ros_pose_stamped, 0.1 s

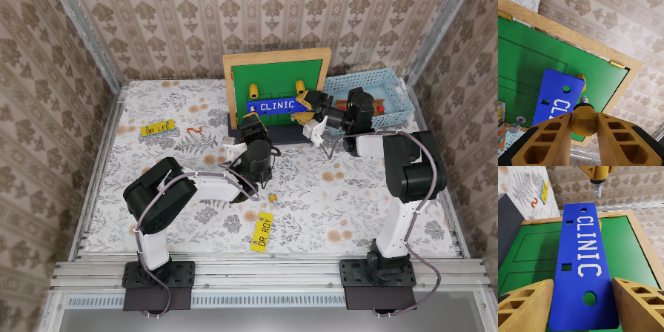R 449 -106 200, 44 90 -4, 8 1 100, 58. L 385 30 228, 100 9 1, -4 40 92, 24. Camera -181 22 950, 49 3 -87, 0 -100 -3
right_pose: {position: {x: 0.4485, y: -0.1059, z: 0.1995}, orientation: {x: 0.189, y: 0.698, z: 0.679, w: 0.132}}
right_gripper: {position: 0.0581}
left_pose: {position: {x: 0.3853, y: 0.0298, z: 0.2284}, orientation: {x: 0.358, y: 0.607, z: 0.416, w: 0.575}}
left_gripper: {position: 0.0236}

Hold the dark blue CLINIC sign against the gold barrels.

right_pose: {position: {x: 0.4545, y: -0.1094, z: 0.2119}, orientation: {x: 0.153, y: 0.689, z: 0.691, w: 0.155}}
right_gripper: {position: 0.0172}
left_pose: {position: {x: 0.3918, y: 0.0210, z: 0.2249}, orientation: {x: 0.371, y: 0.601, z: 0.418, w: 0.571}}
left_gripper: {position: 0.0000}
